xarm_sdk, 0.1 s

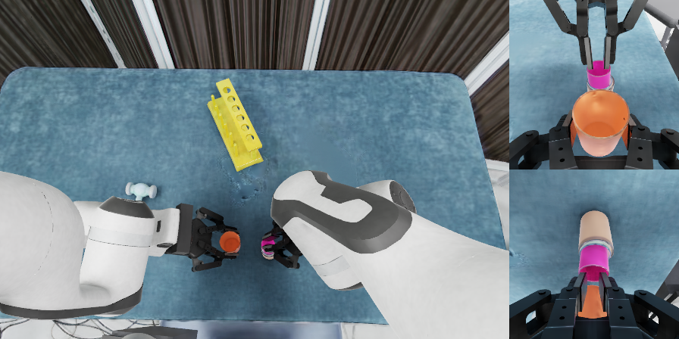R 281 -22 104, -7 56 -82, -100 -10 2, 15. L 274 66 87, 7 -82 -57, -100 -9 1, 41. Camera 137 -12 849, 39 5 -92, 9 -100 -2
right.set_servo_cartesian([280.7, -21.8, 103.9, 178.7, 34.6, -85.1])
right.set_gripper_position(153)
left.set_servo_cartesian([274.1, 66.1, 87.0, 179.3, -55.0, -84.3])
left.set_gripper_position(409)

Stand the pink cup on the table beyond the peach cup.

right.set_servo_cartesian([272.7, -27.7, 145.7, 179.8, 35.2, -85.1])
right.set_gripper_position(151)
left.set_servo_cartesian([274.0, 66.1, 86.7, 179.1, -55.0, -84.1])
left.set_gripper_position(12)
